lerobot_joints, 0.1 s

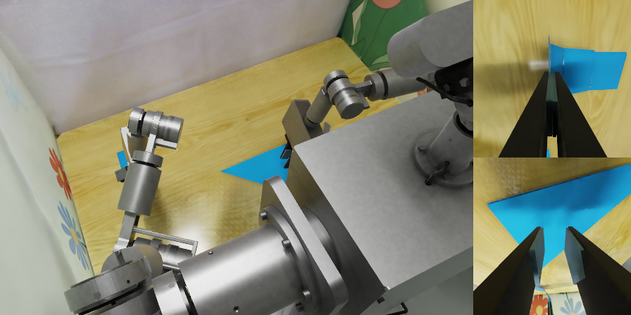R joints 146 -90 3 80 58 -71 1, 351 -68 56, 2 28 -96, -98 19 3, 22. L joints -112 -97 126 -89 3 110 -121, 440 307 74, 13 13 -98, 99 -7 12, 0. Camera -123 306 992, 49 -23 -84, -43 -90 0
{"right_j1.pos": 146.4, "right_j2.pos": -90.2, "right_j3.pos": 3.4, "right_j4.pos": 79.9, "right_j5.pos": 57.8, "right_j6.pos": -70.9, "right_j7.pos": 0.8, "right_grip.pos": 27, "left_j1.pos": -112.3, "left_j2.pos": -97.5, "left_j3.pos": 125.9, "left_j4.pos": -89.4, "left_j5.pos": 3.5, "left_j6.pos": 110.2, "left_j7.pos": -121.3, "left_grip.pos": 0}

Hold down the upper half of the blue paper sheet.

{"right_j1.pos": 146.9, "right_j2.pos": -93.6, "right_j3.pos": 7.0, "right_j4.pos": 74.0, "right_j5.pos": 56.7, "right_j6.pos": -76.3, "right_j7.pos": 12.3, "right_grip.pos": 56, "left_j1.pos": -108.7, "left_j2.pos": -96.3, "left_j3.pos": 127.7, "left_j4.pos": -89.6, "left_j5.pos": 4.7, "left_j6.pos": 107.0, "left_j7.pos": -125.4, "left_grip.pos": 0}
